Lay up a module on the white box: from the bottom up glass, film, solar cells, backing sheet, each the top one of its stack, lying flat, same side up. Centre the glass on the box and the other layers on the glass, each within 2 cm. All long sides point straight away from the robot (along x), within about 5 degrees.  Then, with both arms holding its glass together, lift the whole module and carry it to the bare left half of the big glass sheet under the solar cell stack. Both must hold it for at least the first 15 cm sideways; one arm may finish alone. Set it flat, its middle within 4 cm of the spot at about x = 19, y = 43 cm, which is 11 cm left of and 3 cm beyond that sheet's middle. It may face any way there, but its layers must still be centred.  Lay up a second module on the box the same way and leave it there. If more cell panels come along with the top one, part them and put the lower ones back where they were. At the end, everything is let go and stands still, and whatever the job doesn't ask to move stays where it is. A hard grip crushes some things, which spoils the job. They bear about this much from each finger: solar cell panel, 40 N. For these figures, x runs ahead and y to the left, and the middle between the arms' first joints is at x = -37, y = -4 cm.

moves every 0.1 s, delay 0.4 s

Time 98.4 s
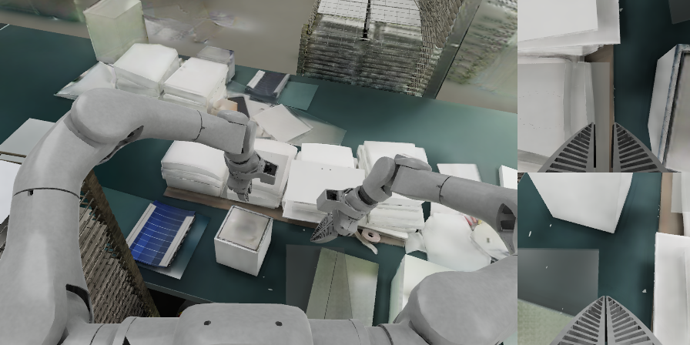C547 R548734396457590503507500600000e616625324 L496718426507597524476525406021e445583357

hold
R500500500500501500540
R500500500500501500540
R500500499499500500540
R499500497499500500540
R499500498499500500532
R499500498499500500515
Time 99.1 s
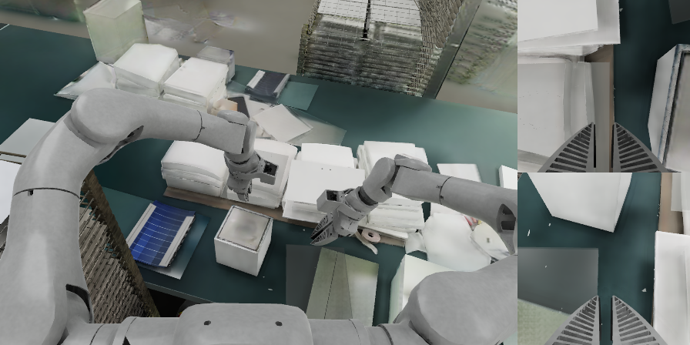C547 R548735397458590504507499600034e616625324 L496718426507597524476525406021e445583357

hold
hold
hold
hold
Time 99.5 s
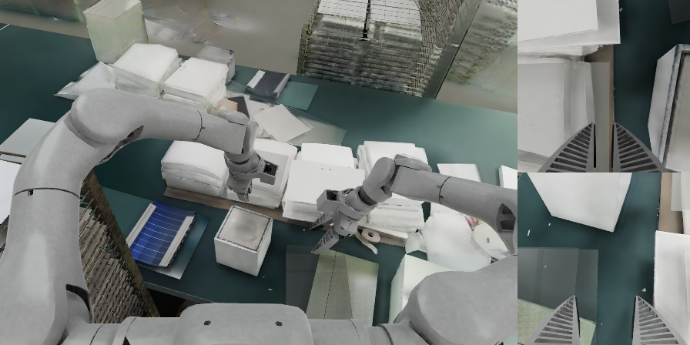C547 R548735396458591503507500600073e616625324 L496718426507597524476525406021e445583357

R500500495
R500500491
R499500490
R500499491
R501499495
hold
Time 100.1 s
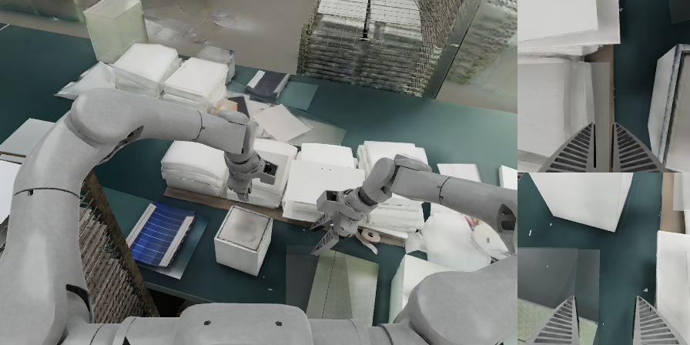C547 R548735395458591503507500600073e616625323 L496718426507597524476525406021e445583357

R501500502
R501500502
R501500502
hold
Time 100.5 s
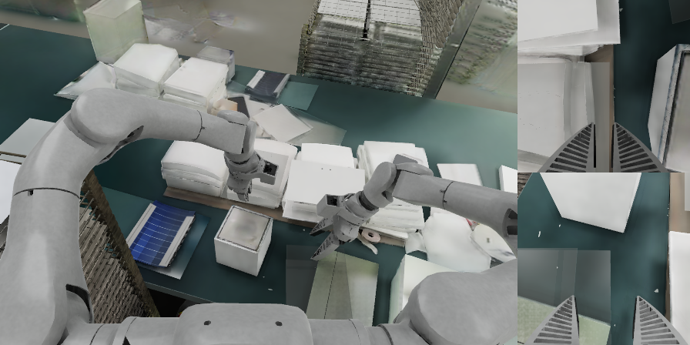C547 R547735392457590502507501600073e618625321 L496718426507597524476525406021e445583357

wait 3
R500492500
R500484500
R492471503500502507500
R485462507501505513500
R472456506499509522496
R463453506498511529500
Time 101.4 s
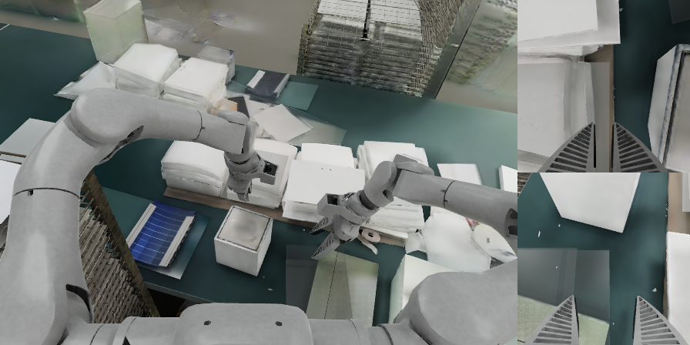C547 R548733392458591503507500600074e618624320 L496718426507597524476525406021e445583357

R462456501496514530493
R461458497494516530500
R460460490492517529494
R461464485491517528500
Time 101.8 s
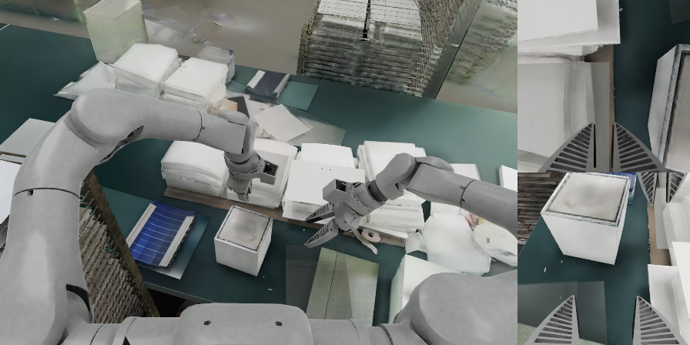C547 R537715394435575508517505598070e621624314 L496718426507597524476525406021e445583357

R463470477488518527493
R465472473487519526495
R470477468486520525494
R472464477489522525500
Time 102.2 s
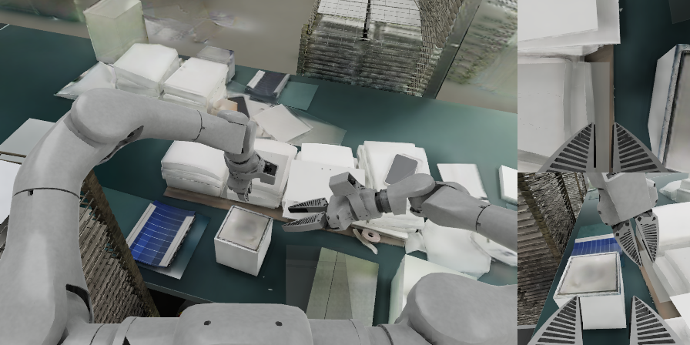C547 R523700392415549519532522592062e624625305 L496718426507597524476525406021e445583357

R477465474487526526493e501490475
R483472467485528527495e501497481
R497486461484528526493
R508508450482525523495
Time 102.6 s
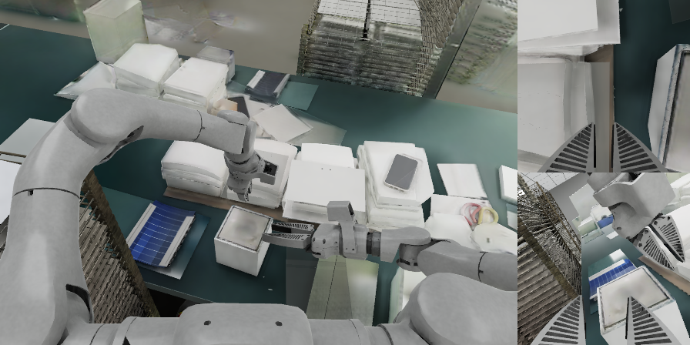C547 R509695377409524534542553573052e625625292 L496718426507597524476525406021e445583357

R520529443480522519493
R529538438479522519500e492546484
R538544439481519517495e492539465
R547550438481518515500e493528454
